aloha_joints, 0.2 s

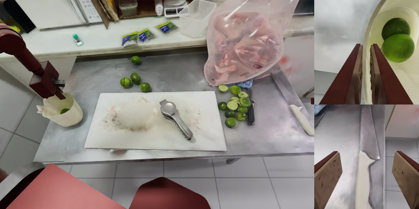R joints 157 -73 -89 -70 33 92 -29, 679 -341 119, 56 30 -77, 48 -88 0, 49. L joints 6 7 -16 -103 -93 92 30, 334 640 98, -8 -7 -99, -75 -65 10, 5. Base. Head 25 58. Camera 173 34 611, 46 29 -84, 42 -90 -9
[0.105, 0.119, -0.278, -1.791, -1.620, 1.604, 0.519, 0.07, 2.736, -1.272, -1.559, -1.218, 0.582, 1.605, -0.503, 0.66, 0.000, 0.000, 0.000, 0.440, 1.012]

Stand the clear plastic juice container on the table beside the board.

[0.105, 0.119, -0.278, -1.791, -1.619, 1.604, 0.520, 0.48, 2.736, -1.272, -1.559, -1.218, 0.582, 1.605, -0.503, 0.65, 0.000, 0.000, 0.000, 0.440, 1.011]
